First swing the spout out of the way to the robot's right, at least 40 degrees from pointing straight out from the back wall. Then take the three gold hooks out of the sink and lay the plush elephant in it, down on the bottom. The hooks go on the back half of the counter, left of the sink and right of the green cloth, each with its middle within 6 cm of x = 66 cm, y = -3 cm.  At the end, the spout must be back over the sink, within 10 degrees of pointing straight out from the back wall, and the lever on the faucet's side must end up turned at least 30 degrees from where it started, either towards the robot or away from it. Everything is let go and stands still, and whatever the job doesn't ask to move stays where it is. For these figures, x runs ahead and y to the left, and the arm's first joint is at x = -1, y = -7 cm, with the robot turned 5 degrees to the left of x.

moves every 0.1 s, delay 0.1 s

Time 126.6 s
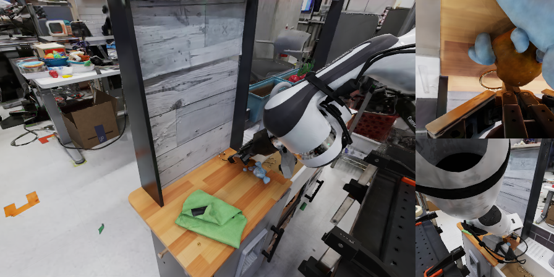C534 R523609382439574529453496412003e626488332

R504495506503501498498
R503495504
R502495502
R501496501
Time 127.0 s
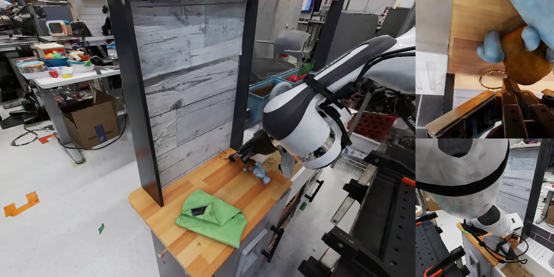C534 R524609384441574532452499412003e624488332

R501497499
R501499498
R501501496
R501501496
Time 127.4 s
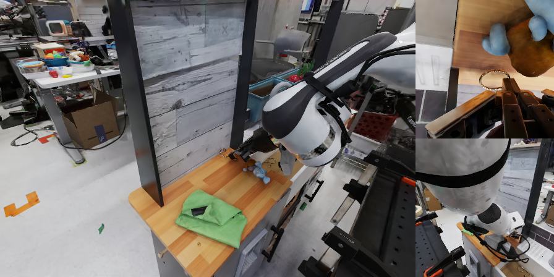C534 R524607385441574533452500413003e624486332

R501501496
R501500497
hold
hold
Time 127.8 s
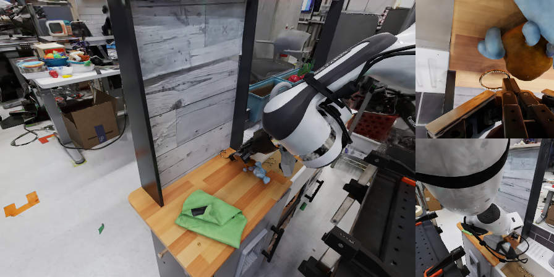C534 R524608384441574532452500412003e624486332

hold
hold
hold
hold
hold
